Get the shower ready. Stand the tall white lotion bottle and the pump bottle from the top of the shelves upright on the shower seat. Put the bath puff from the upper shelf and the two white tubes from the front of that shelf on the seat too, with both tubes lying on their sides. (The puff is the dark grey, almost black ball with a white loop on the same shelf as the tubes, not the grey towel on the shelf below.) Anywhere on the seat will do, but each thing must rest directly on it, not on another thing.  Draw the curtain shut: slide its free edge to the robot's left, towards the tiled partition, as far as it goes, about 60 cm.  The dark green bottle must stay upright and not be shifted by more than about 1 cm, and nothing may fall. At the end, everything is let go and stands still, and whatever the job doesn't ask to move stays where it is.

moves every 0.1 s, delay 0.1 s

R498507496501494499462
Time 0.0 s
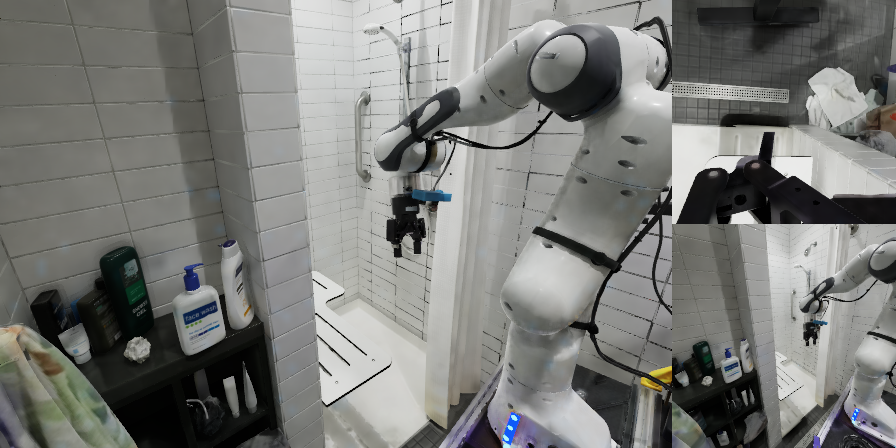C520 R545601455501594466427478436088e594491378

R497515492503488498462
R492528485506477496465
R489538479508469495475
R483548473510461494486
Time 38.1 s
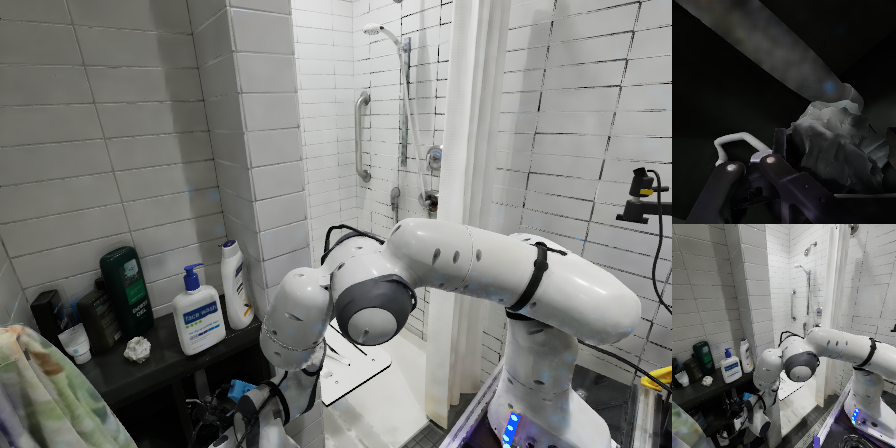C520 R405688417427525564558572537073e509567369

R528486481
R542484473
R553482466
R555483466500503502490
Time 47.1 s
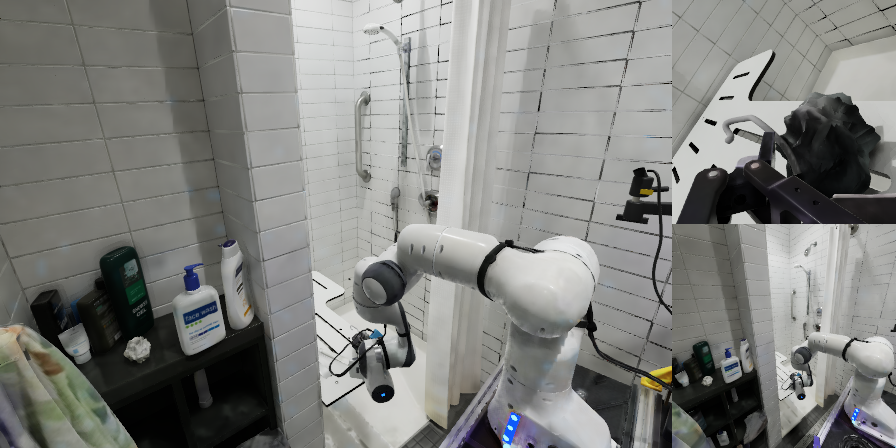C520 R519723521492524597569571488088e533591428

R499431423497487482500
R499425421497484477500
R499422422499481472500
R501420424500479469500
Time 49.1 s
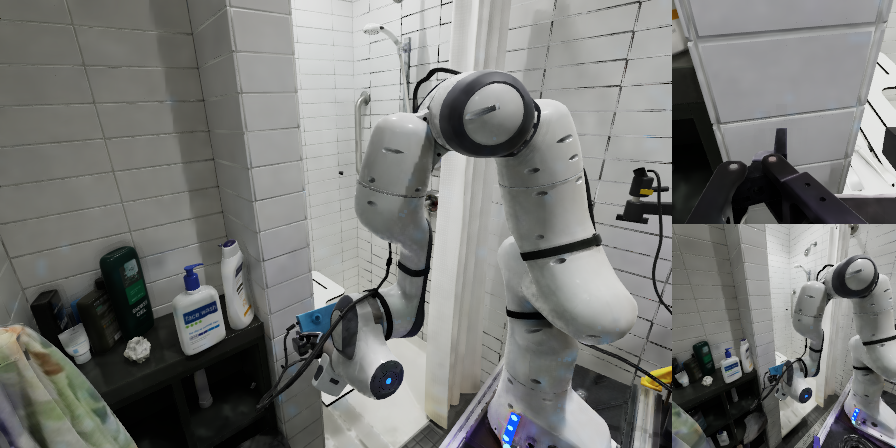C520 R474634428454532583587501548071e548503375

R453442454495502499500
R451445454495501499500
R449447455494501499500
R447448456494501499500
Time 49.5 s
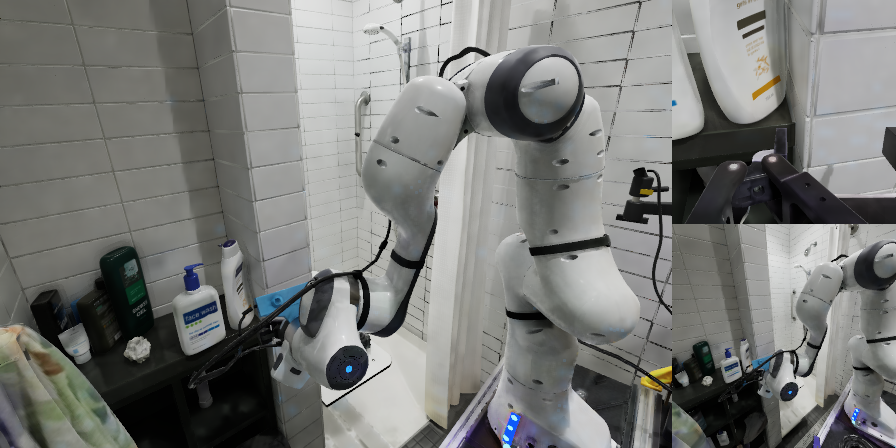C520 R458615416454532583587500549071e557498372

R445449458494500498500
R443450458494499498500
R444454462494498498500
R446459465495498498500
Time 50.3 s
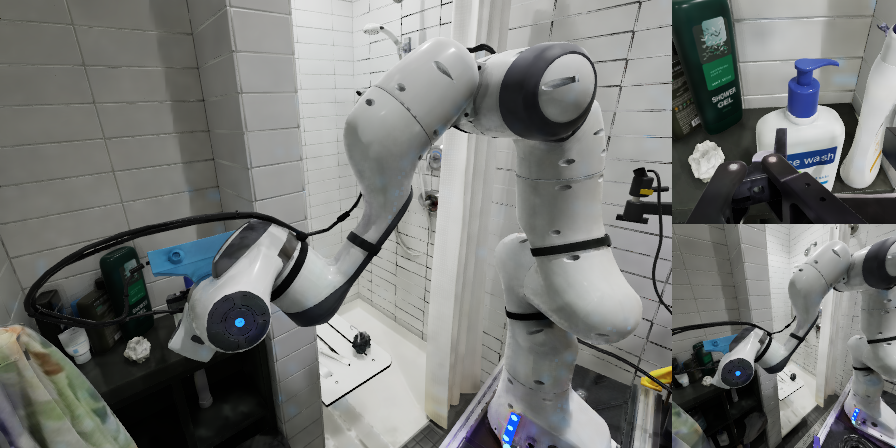C520 R426584398451533581585498552071e557498369

R494508489495500499500
R499510491495500499500
R500508491495500499500
R500507491495500500500
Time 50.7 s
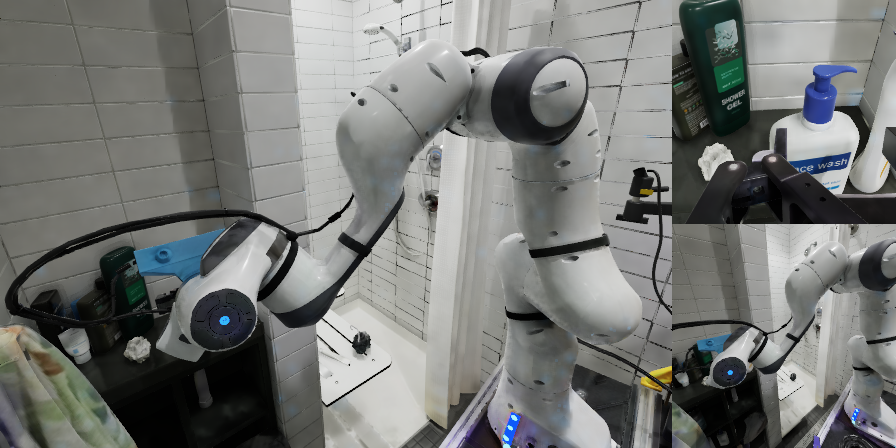C520 R424583397451534580585497553071e555499369

R500505492495500500500
R500504495497500500500
R500502499
hold
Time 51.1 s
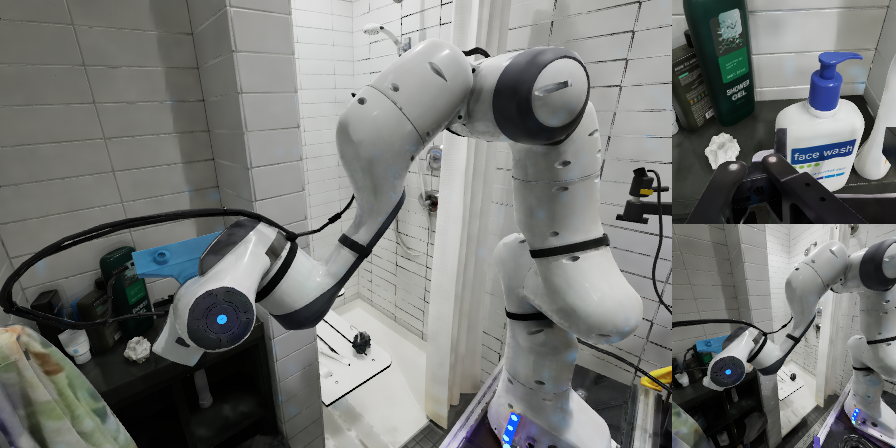C520 R424585394451537579585499553071e555499368

R500501502
hold
hold
hold
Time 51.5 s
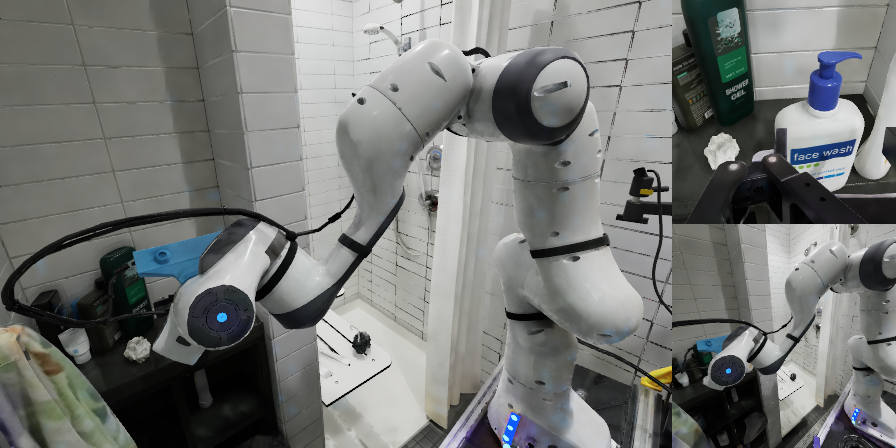C520 R424585395451537579585499553071e555499368

hold
R496501508
R491503517
R485504527
R480505534
R478505534
R477504532
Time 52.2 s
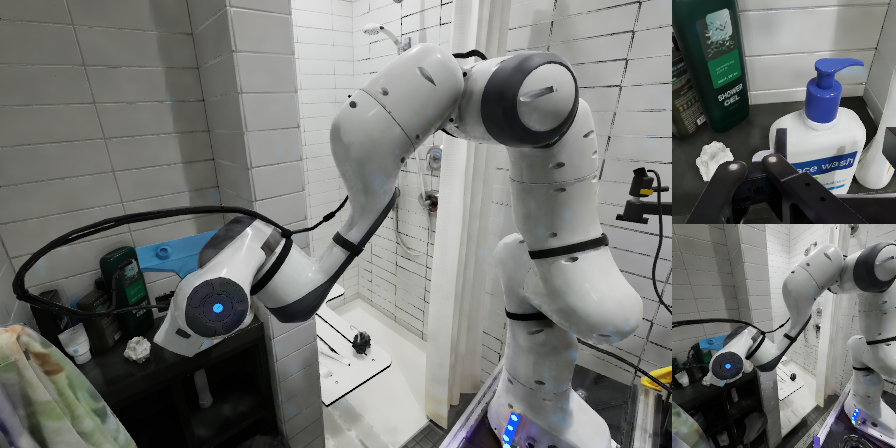C520 R421586401453539579586500551071e553500369

R480503526
R482502521
R484501516
R486501514
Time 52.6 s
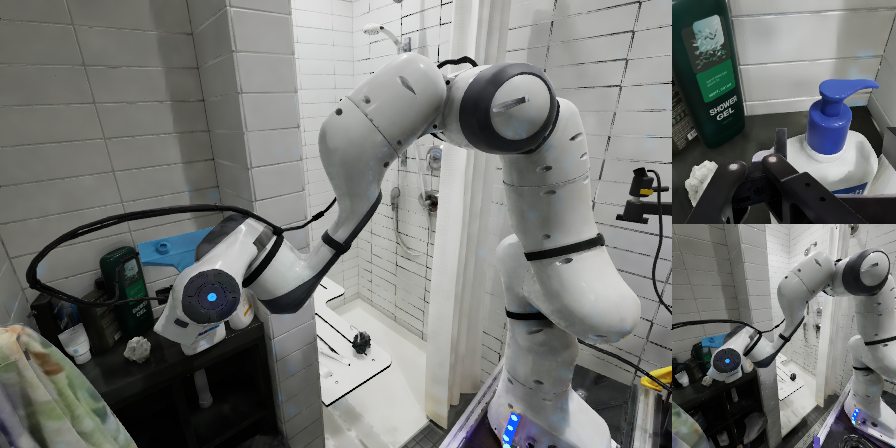C520 R417588409453539579586500551071e549502371

R489500510
R492499507
R494498505501498500460
R495497504501498500460
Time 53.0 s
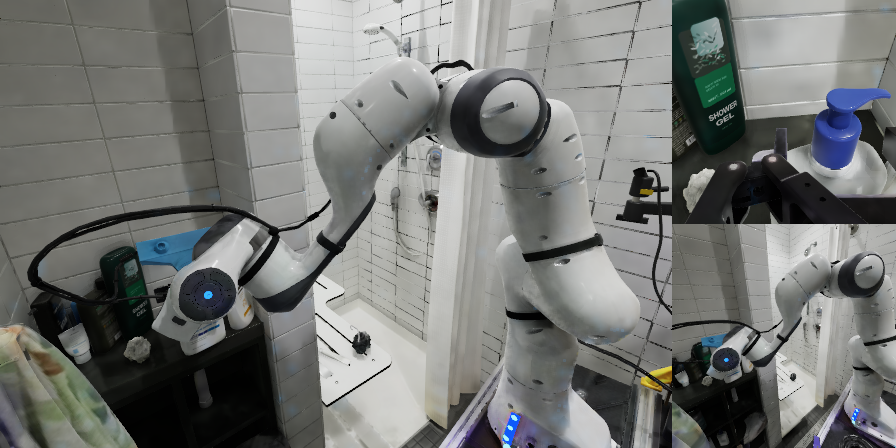C520 R415588411453539579586500551070e547503372

R496497504501498500460
R497498504501498500460
R497499503501498500460
R498499502501499501462
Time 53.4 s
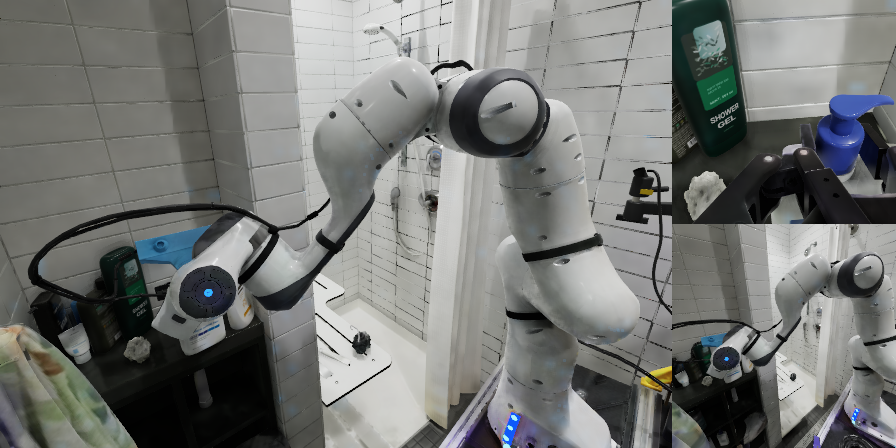C520 R414588412452538579585500552035e547503372

R502495496501500501469
R505490491500500501469
R514486477500500501469
R523483465
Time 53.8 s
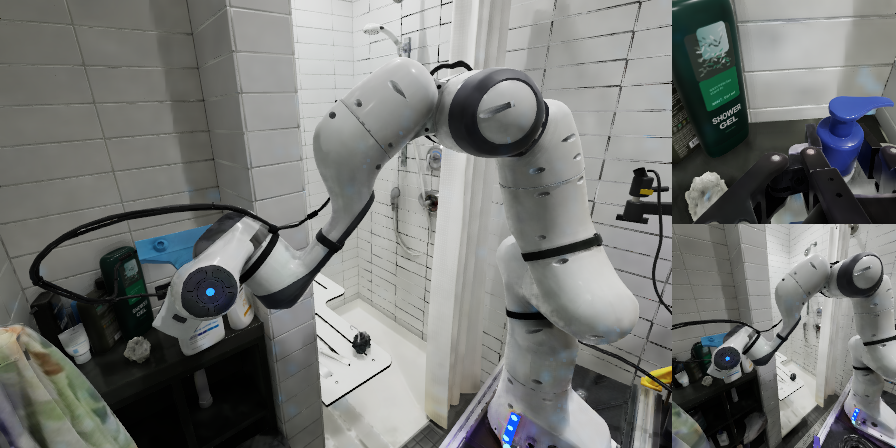C520 R414588411451538578585500553031e548503372

R531482458
R538481457501503501490
R535481471501504501490
R528482486502505501490
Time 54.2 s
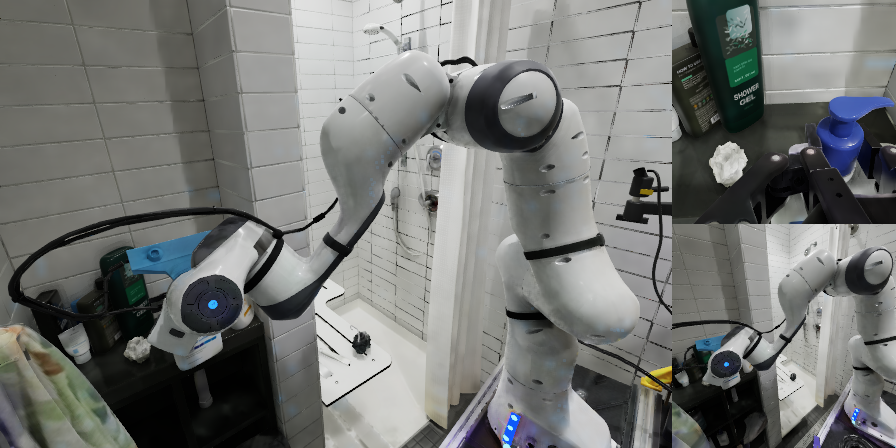C520 R417587399449539576583499556031e550502370

R522483498502505502490
R518484505502505502490
R516485504501505502490
R515484504501504502490
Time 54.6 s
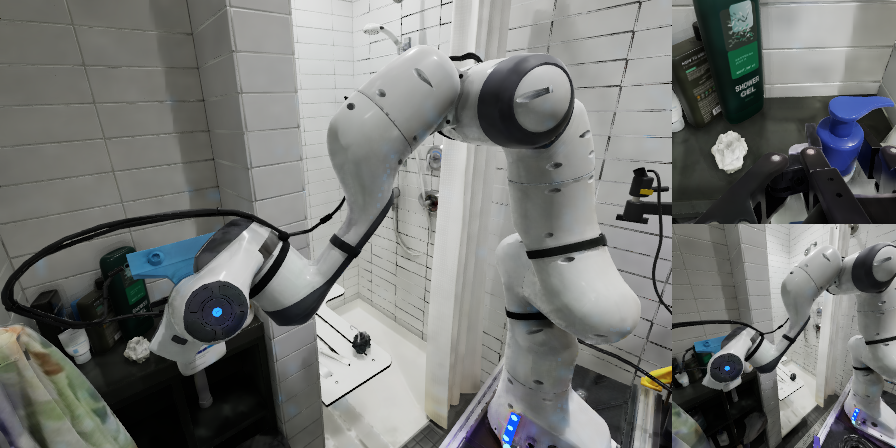C520 R419587396449539577583499555031e552500369

R513485502501504502490
R510489500
R506495499
R502500499
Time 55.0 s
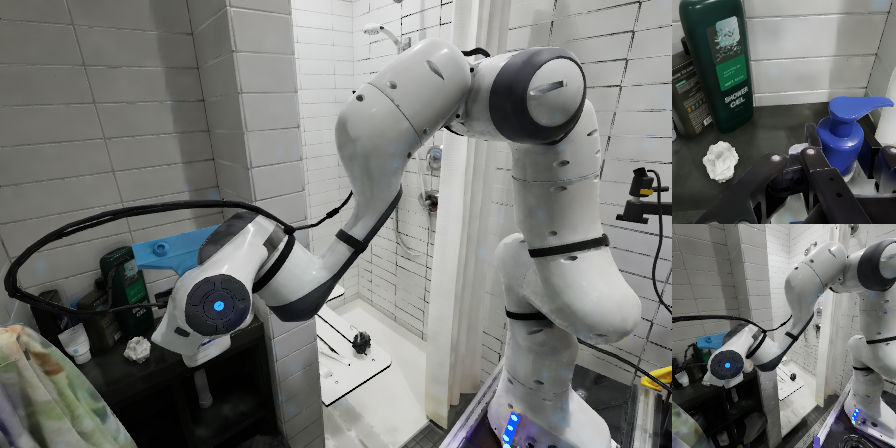C520 R423583397452537579585499552031e555499369

R499502500
R498503501
R497502501
R497502500
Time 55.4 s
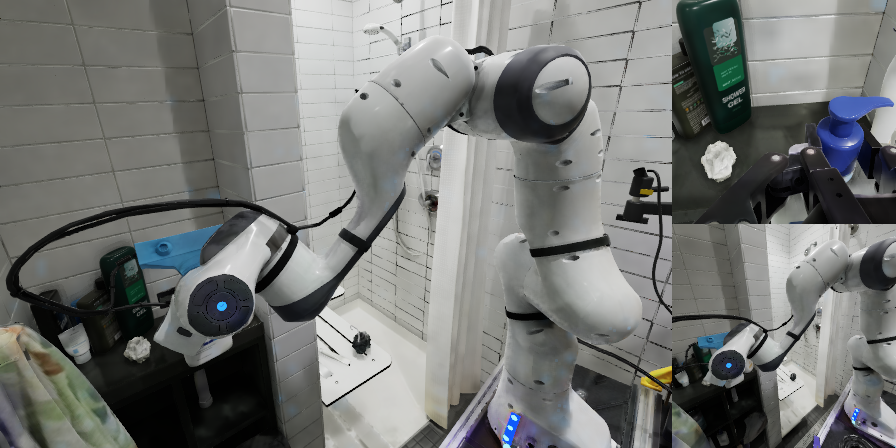C520 R424583397452537579585500552031e556499369

R497502499
R497502499
R497502499
R497501499
R497501499
R497500500
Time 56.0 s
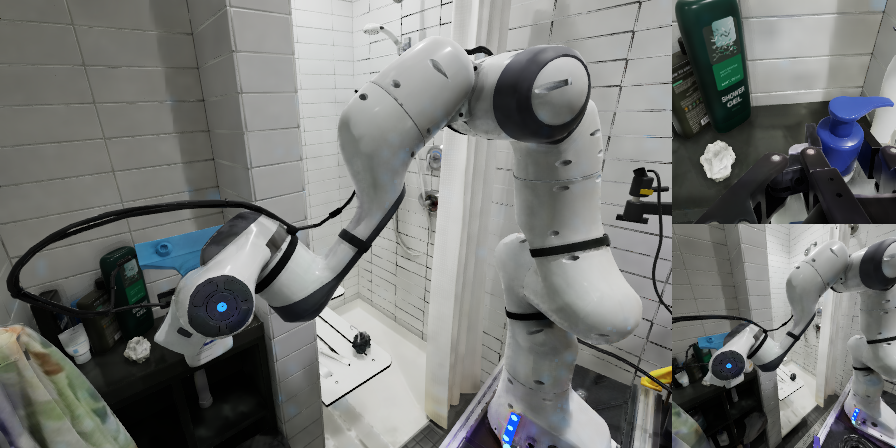C520 R424583397452537579585499552031e556499369

R497500500
R497499500
R497499500
R498499500
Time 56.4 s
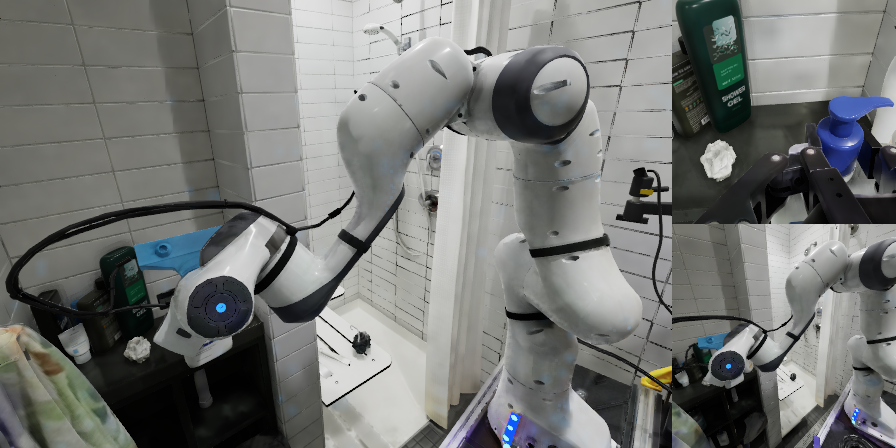C520 R423583397452537579585500552031e556499369

hold
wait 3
R511506504
R522511508
R542521515
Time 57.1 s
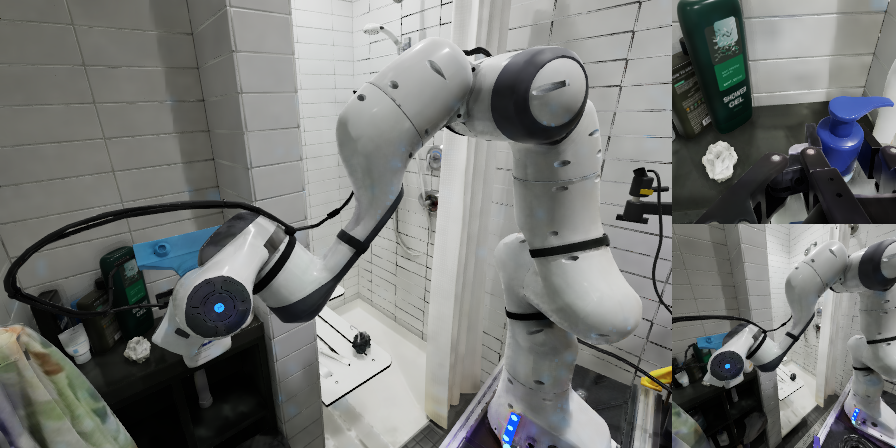C520 R423584397452538579586500552031e556499369

R559527521
R574529527500500500490
R583530530
R588531532499501501490
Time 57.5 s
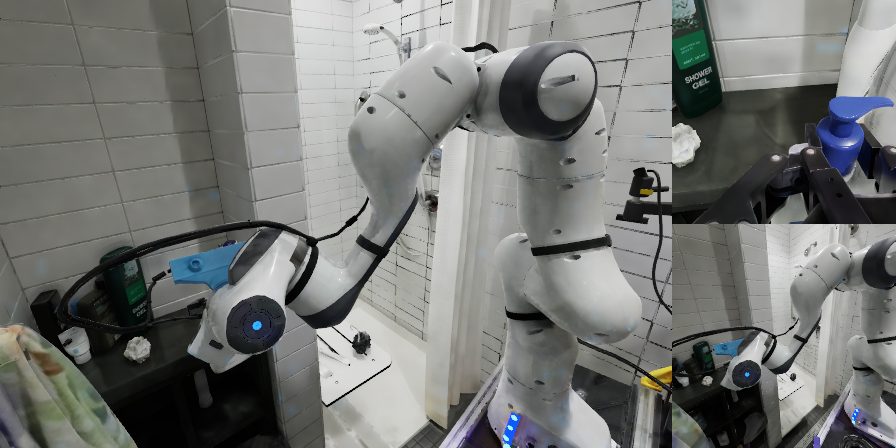C520 R436593403455537581587499549031e559497370

R589531533
R588532534499501501490
R586533535499502501490
R583534537498503501490
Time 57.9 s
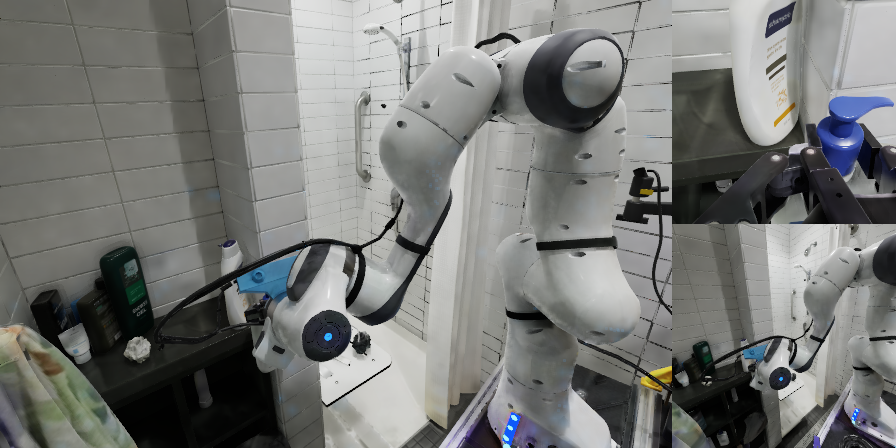C520 R459604413458537583589498546031e568494372

R580534540498503501490
R576534544498503501490
R573535548498504501490
R567537553498504501490
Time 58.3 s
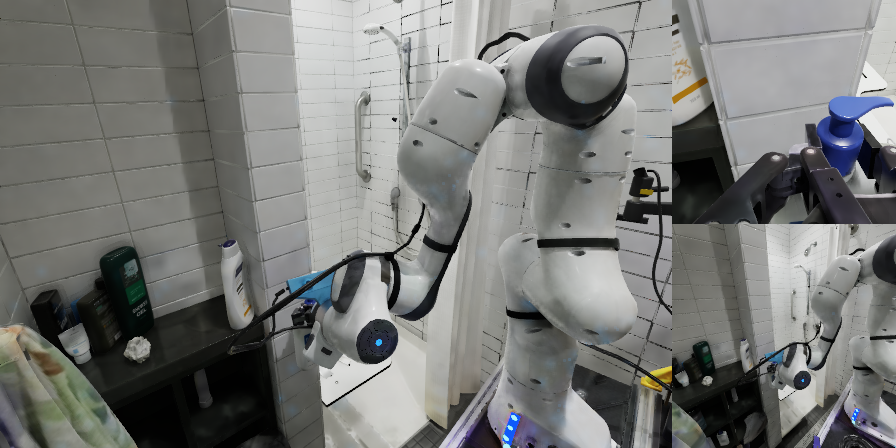C520 R480616426462537585591498541031e571493375

R560539557498505501490
R549542563498505500490
R540545567498505500490
R528546572498504500490
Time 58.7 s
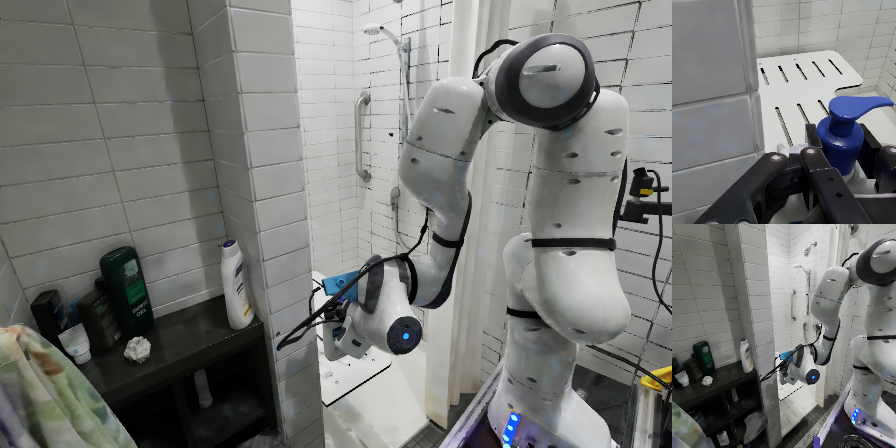C520 R496626445466536587593499536031e567495380

R517547576498504500490
R504548579498504499490
R495549580497503499490
R485550579497502499490
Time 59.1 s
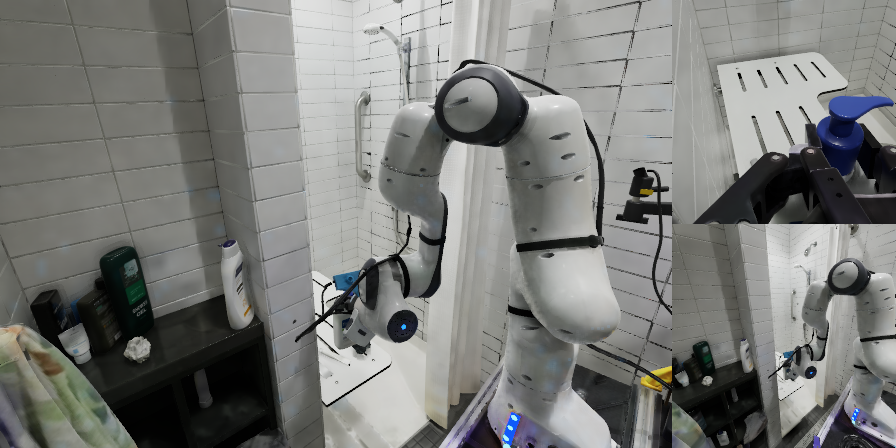C520 R501636468470535589595499532031e554501389

R480551578496501499490
R474551576496499499490
R470551575496498499490
R466551574496498499490
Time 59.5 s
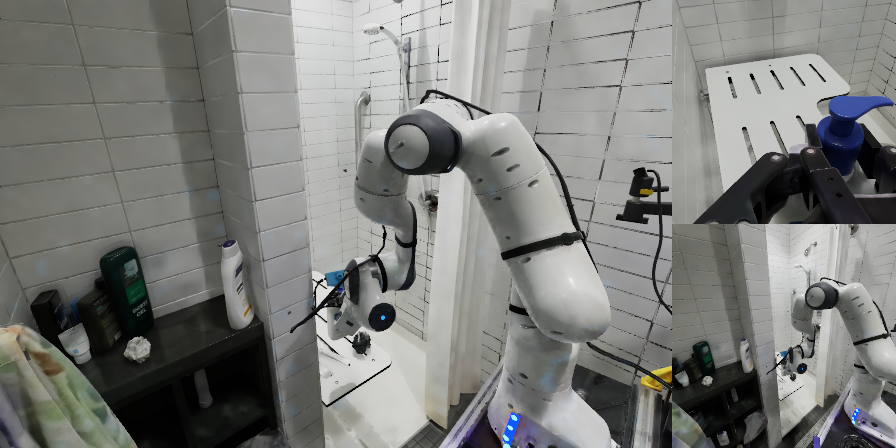C520 R494647491471534589595499532031e540514400

R464551572496497499490
R461552570496496499490
R460553568496496500490
R459555566496496500490
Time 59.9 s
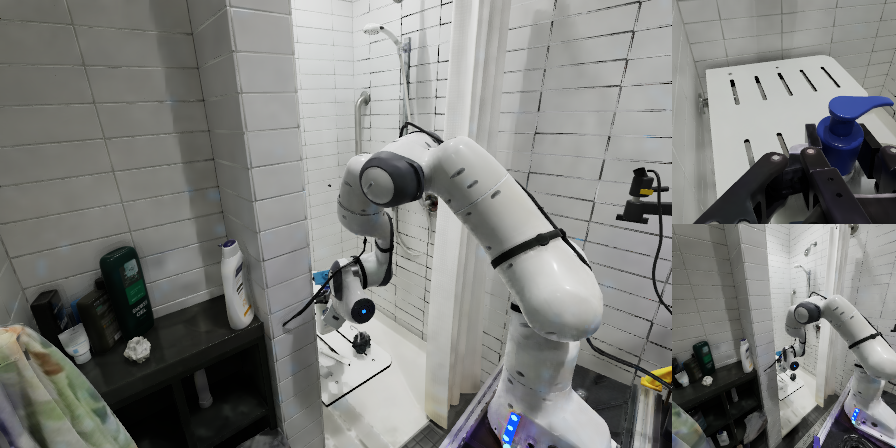C520 R483657512468534588594499535031e532530411

R458557564496495500490
R460561558496495499490
R463564553496495499490
R472564542496496499490
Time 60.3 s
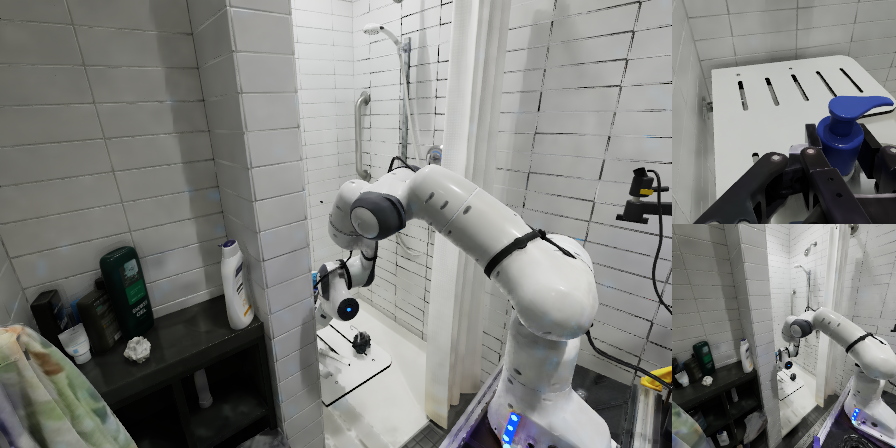C520 R470669529464534587592499538031e528551421

R479563533496497499490
R488557523496498499490
R494551516497499499490
R499541510497500499490
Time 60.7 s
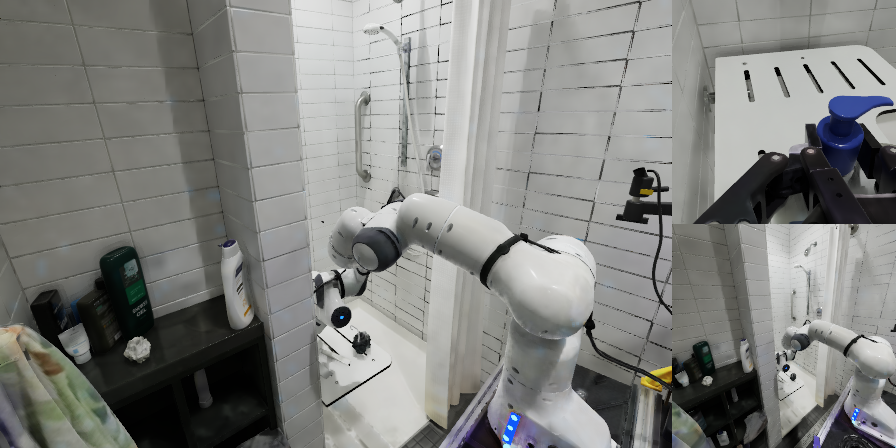C520 R463684538461535585591500542031e529571427

R502535507497500499490
R504528505496501499490
R506523505496502499490e507525503
R507517505496502499490e505517502
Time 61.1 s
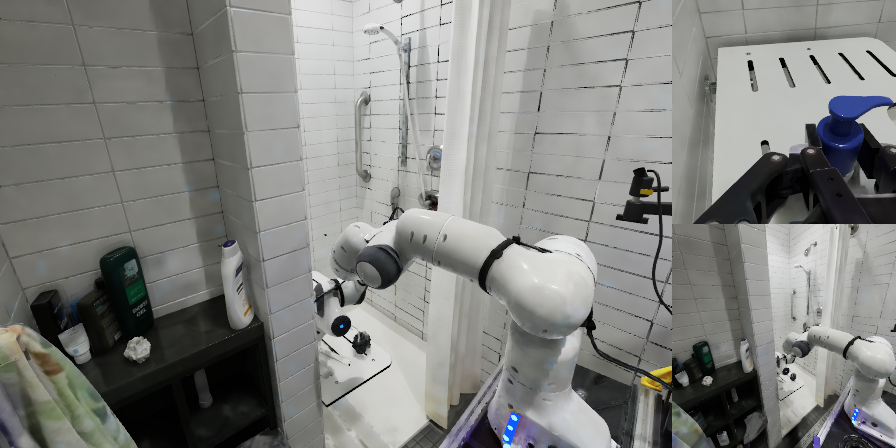C520 R461693539460535585590500543031e530581428

R508512504497502498490
R508510503497501498490
R509508502497501498490
R509508501497502498490
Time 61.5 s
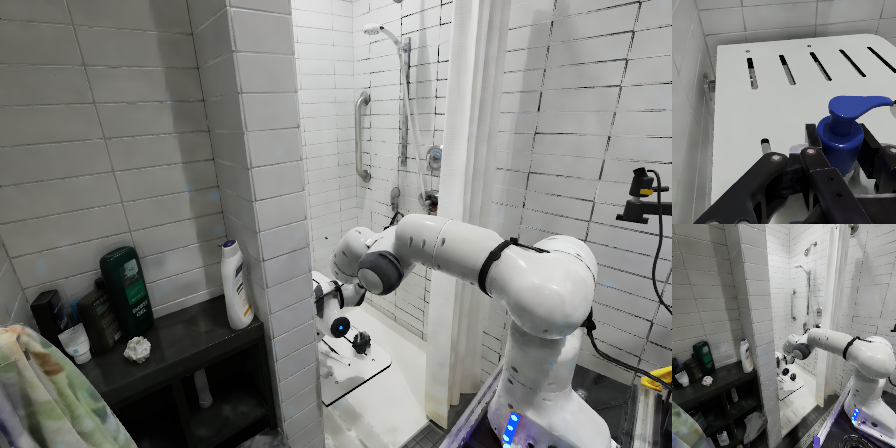C520 R460694540460535585590500543031e531585429

R510508501497502498490
R509507501498502498490
R506505501
R504503501
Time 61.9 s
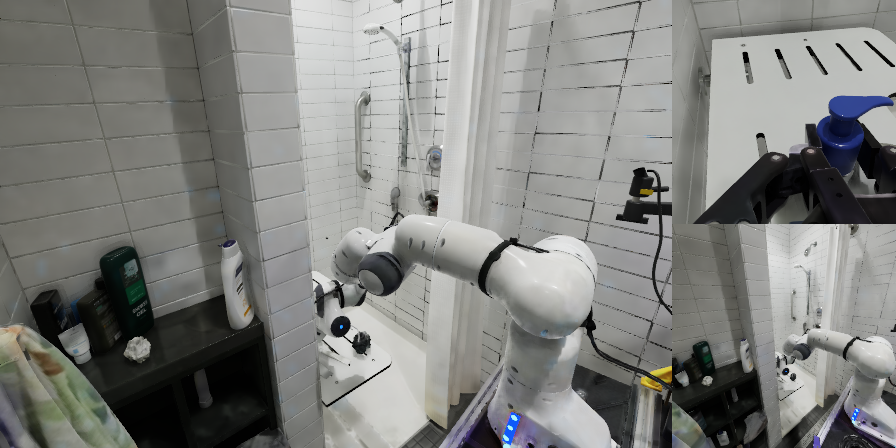C520 R462696540461537584591500542031e531585429

R501501500
hold
hold
hold
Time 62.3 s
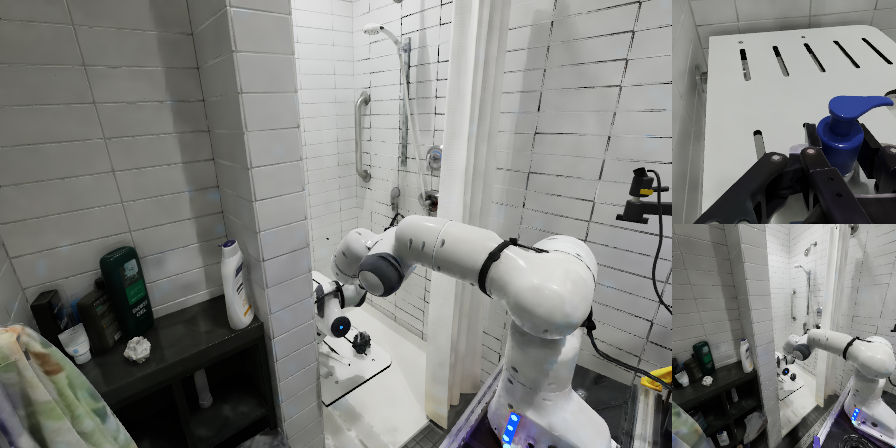C520 R463696540462538584591499542031e531586429

hold
hold
R501499500500500500536
R501498500500500500536
R504498493500500500536
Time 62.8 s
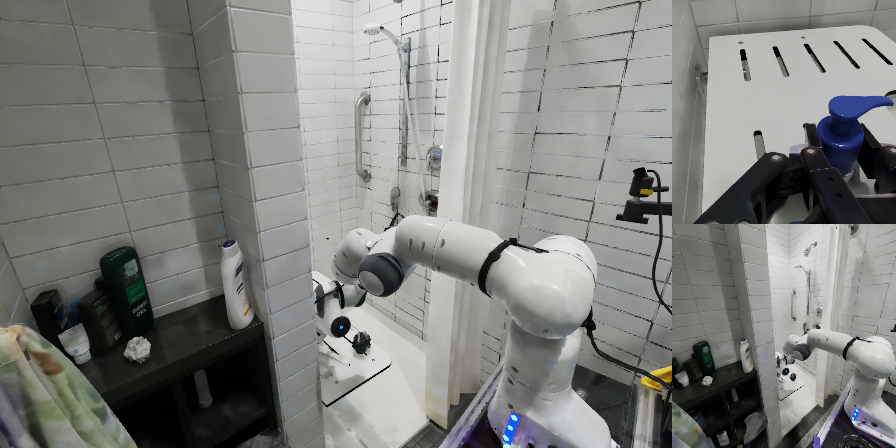C520 R462696540462537584591499542035e531586429

R508498485499500500528
R516496469499500500518
R523492455499500500509
R531482439498500500500
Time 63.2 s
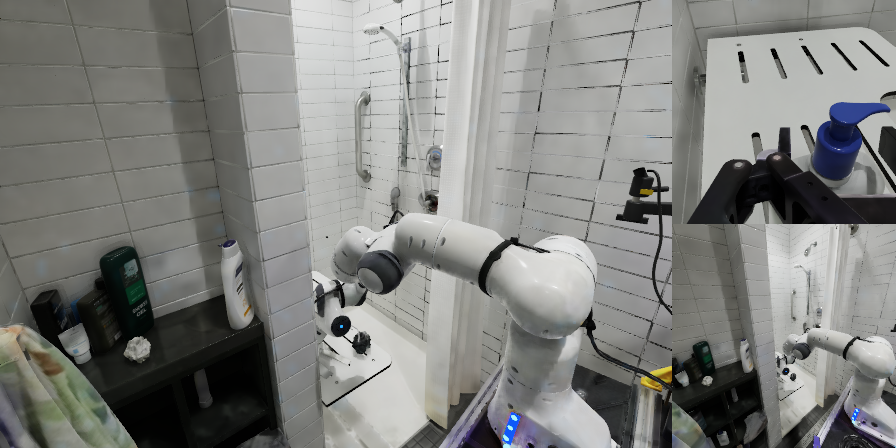C520 R464695539462537585591499541067e530582428

R539473428497500499500
R550462422495500498500e478405457
R559455419493501498500e486400455
R566449417492501498500
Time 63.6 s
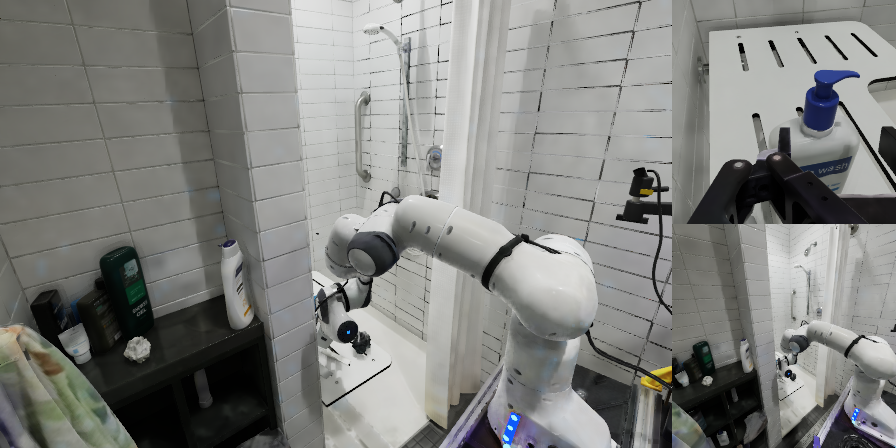C520 R471691525464540585592498540067e524566421

R569447416492502498500
R569446414492502499500
R567445412492502500500
R561444410493502500491
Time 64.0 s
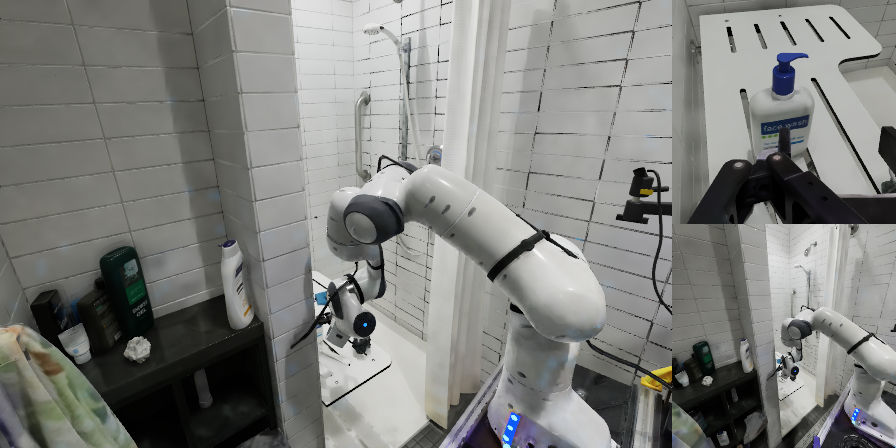C520 R487679507469547583593497537067e524543411

R556442408494502501491
R546440406497503502493
R539439404499504503500
R525440403502503503500
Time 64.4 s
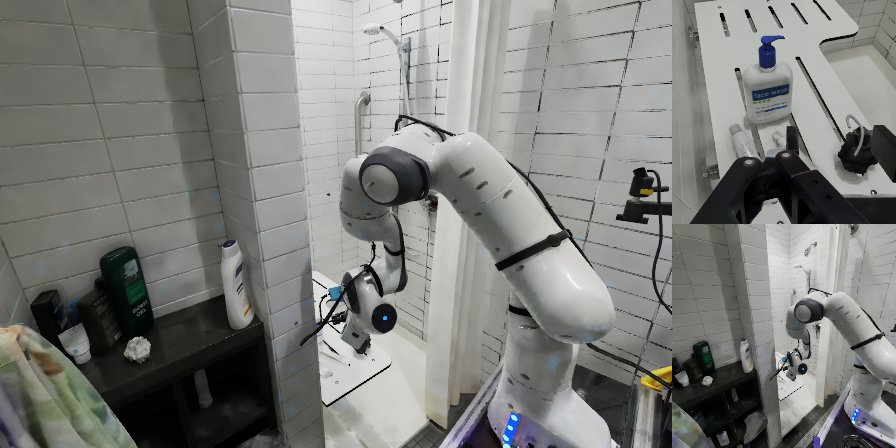C520 R500665485473553581594499533058e532522400

R515440404504503503500
R502441408506503504500
R493443412508503504500
R483444418508502503500
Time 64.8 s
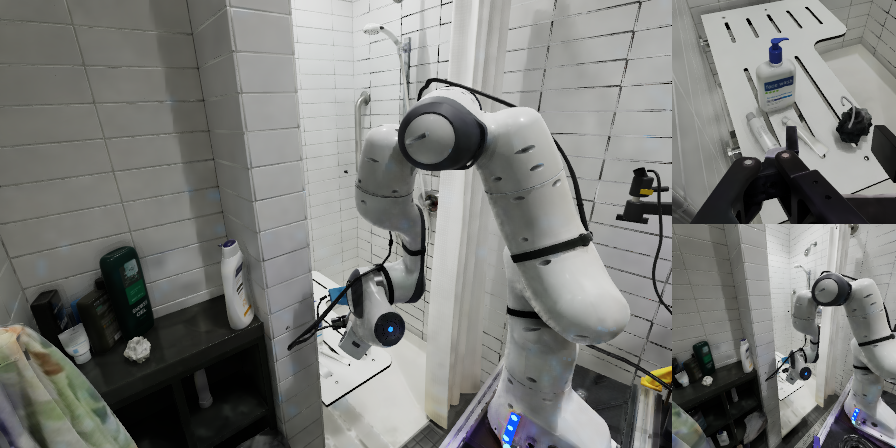C520 R500651459476550583596501527058e544507386

R478445424508502502500
R472445432507503502500
R468444438506504501500
R461443445504505500500
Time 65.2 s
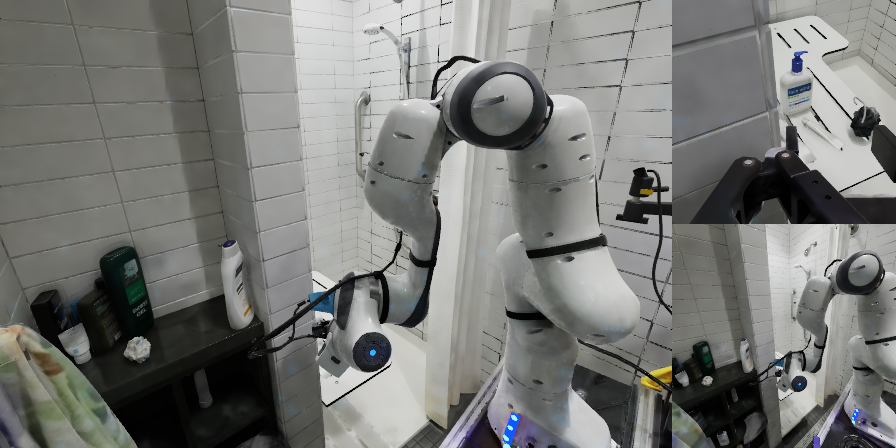C520 R489636436478545587597503523058e554500376

R455443450503505500500
R448443457502506499500
R445444462502506499500
R440446469503507498500
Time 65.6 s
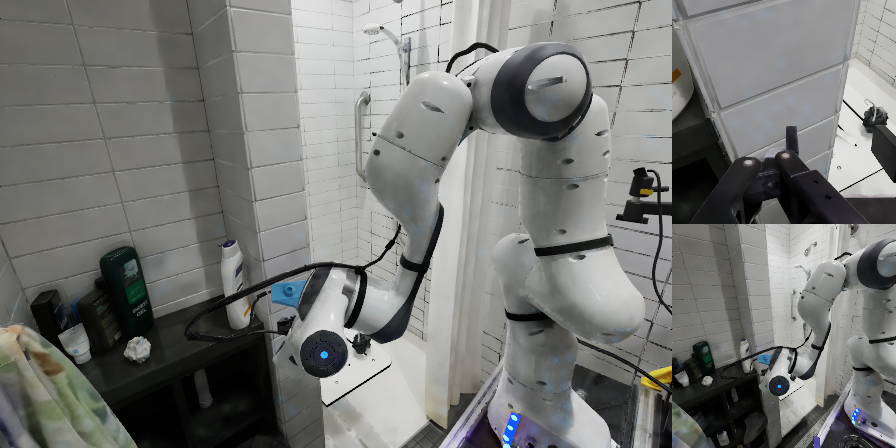C520 R473620421482544588598504518058e559497371

R437449474503507498500
R432455482505508497500
R429461487506509496500
R430468493508509495500
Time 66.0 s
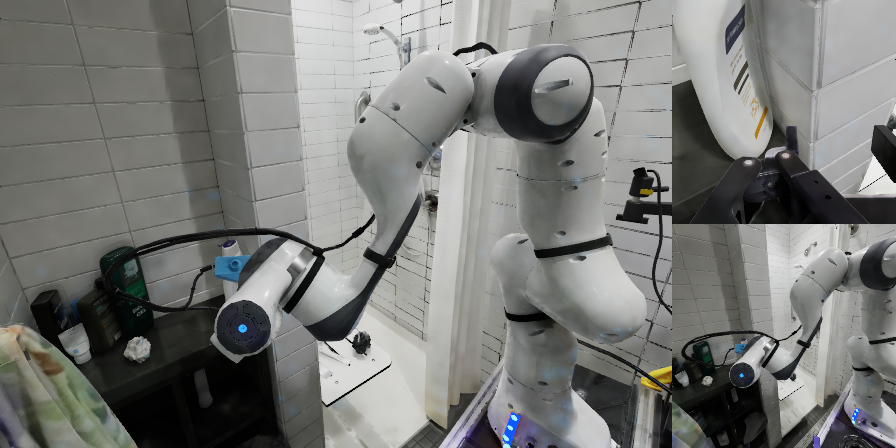C520 R453601413487545588599505512058e556499369

R432474496508508495500
R443481497507507496500
R454485497507506496500
R472493497505505497500
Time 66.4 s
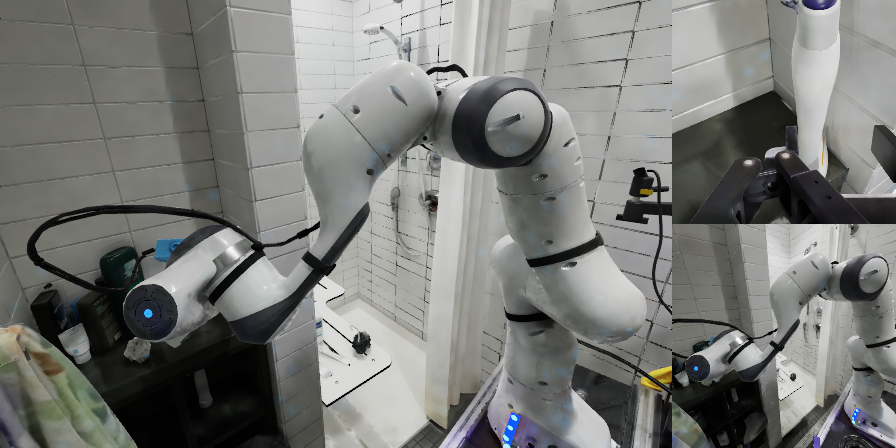C520 R433591413493541591600502507058e543506366

R487498497504504497500
R498502497503504498500
R504503497503503498500
R506502497503503498500
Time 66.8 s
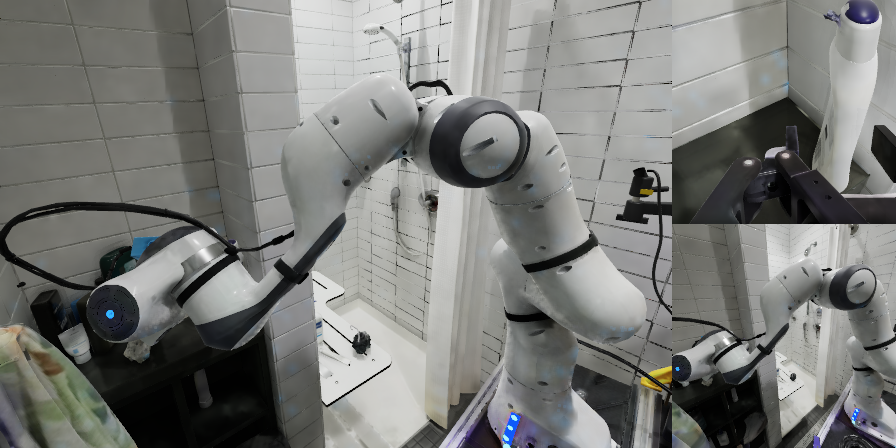C520 R426589413495540592600501505058e538511365

R507502497503502498500
R506502496503502498500
R504502496
R501501497
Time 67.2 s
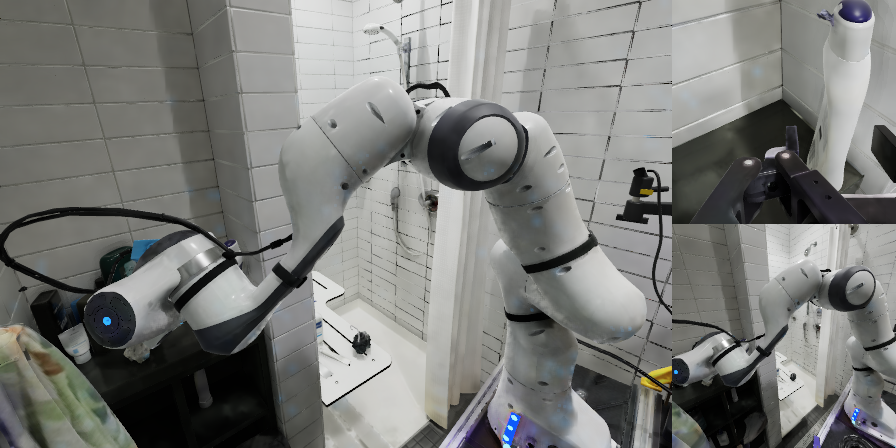C520 R428590412497538592600499503058e537511364

hold
hold
hold
hold
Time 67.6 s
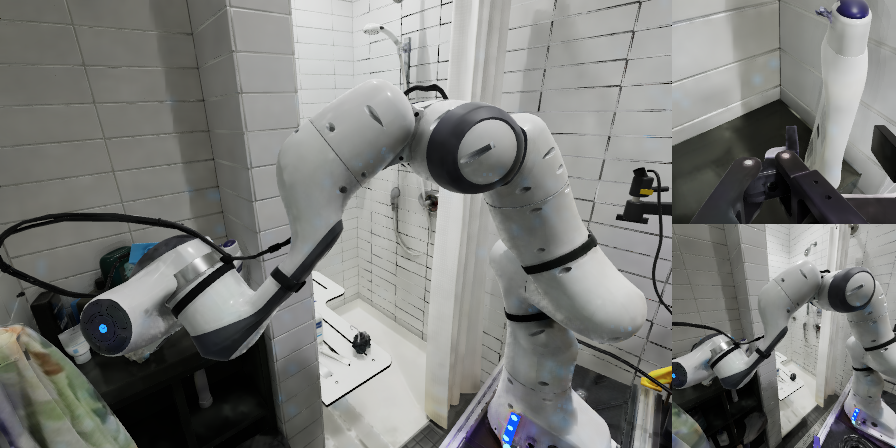C520 R428590411498537593600499503058e536512364

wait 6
R504502512500503501491
R507504522500507501491
R509506535499509501493
R509508544499510500500
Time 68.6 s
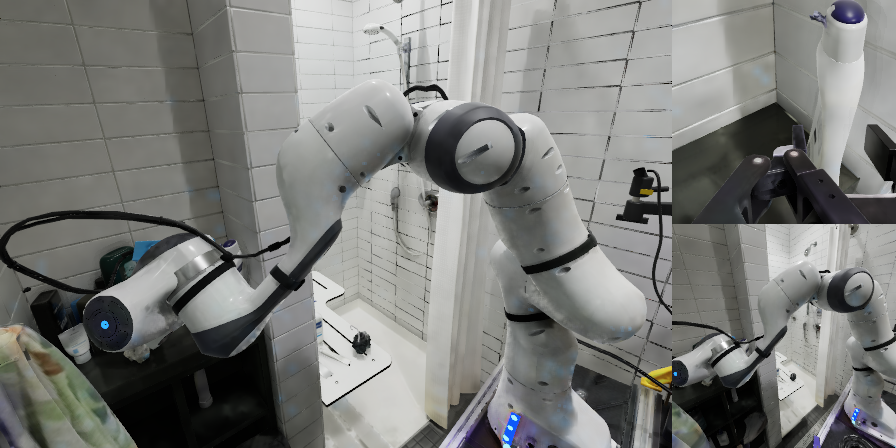C520 R429590415501537593600499500049e536512365

R506508543499508500500
R504508539500505500500
R501508529
R498507523
